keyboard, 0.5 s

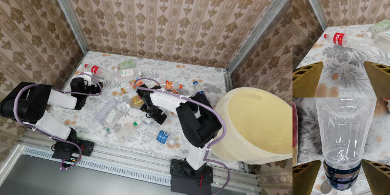R 43 721 332, 8 99 7, 77 -2 -64, 94. L -350 677 546, -2 43 90, 99 10 -2, 94. Camera 751, 0 84 54, 100 0 0

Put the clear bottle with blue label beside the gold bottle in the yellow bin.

R> x73
